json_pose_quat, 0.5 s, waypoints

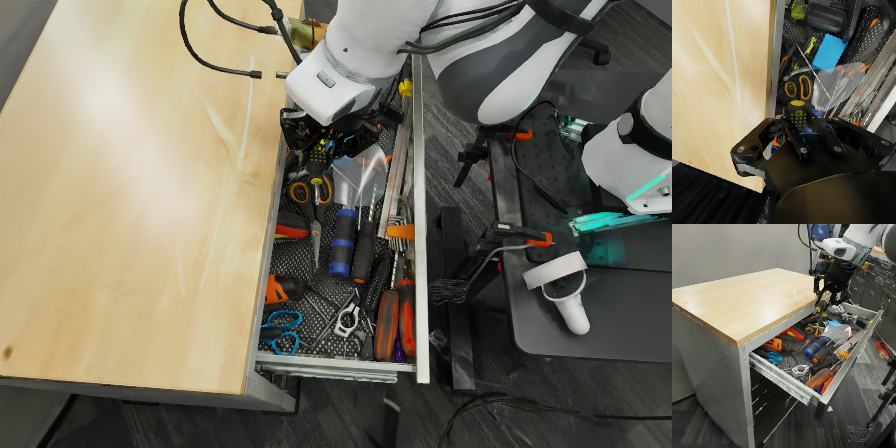R 521 95 9, 29 6 -95, -95 -13 -30, 29. Camera 454 451 547, 4 -42 -90, -100 -9 -1
{"arm": {"position": [0.521, 0.095, 0.009], "rotation": [0.118, -0.746, 0.648, -0.093], "gripper": 0.029}}

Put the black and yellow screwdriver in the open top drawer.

{"arm": {"position": [0.521, 0.095, -0.031], "rotation": [0.117, -0.748, 0.647, -0.094], "gripper": 0.000}}
